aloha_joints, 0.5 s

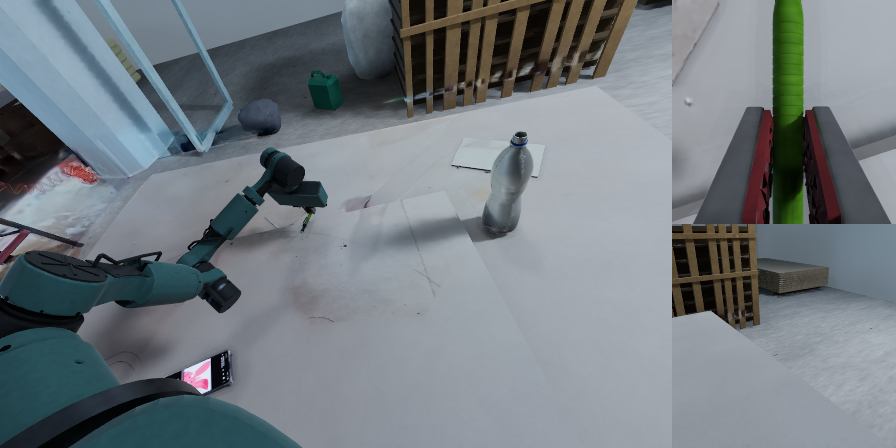R joints 103 -89 71 136 -30 -39 -158, 560 -413 315, 100 0 2, 0 -100 -1, 86. L joints -134 -66 103 -90 -16 91 -31, 692 589 29, 27 15 -95, 35 -94 -5, 8. Base. Head 37 52. Camera 296 28 647, 44 53 -72, 56 -79 -23
[-2.336, -1.149, 1.805, -1.572, -0.278, 1.592, -0.542, 0.10, 1.797, -1.561, 1.242, 2.377, -0.531, -0.673, -2.754, 1.00, 0.000, 0.000, 0.000, 0.653, 0.905]

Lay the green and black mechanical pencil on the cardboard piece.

[-2.349, -0.915, 1.646, -1.375, -0.546, 1.369, -0.251, 0.00, 1.797, -1.561, 1.242, 2.377, -0.531, -0.673, -2.754, 1.00, 0.000, 0.000, 0.002, 0.652, 0.904]
